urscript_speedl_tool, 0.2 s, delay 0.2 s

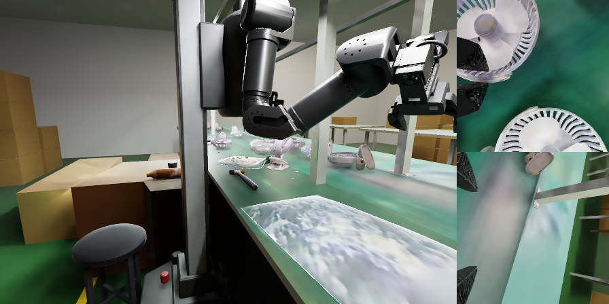R 526 54 581, 64 58 50, 62 0 -79, 92. L 365 192 1493, 8 100 -2, -94 8 33, 14. Camera 264, 0 18 98, 100 1 0

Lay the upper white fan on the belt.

speedl(in_tool([0.000, 0.000, 0.000, 0.00, 0.00, 0.00]), a=5) # right
rq_move(0) # right
speedl(in_tool([-0.002, 0.003, 0.046, 0.02, -0.01, 0.00]), a=5) # left
rq_move(255) # left
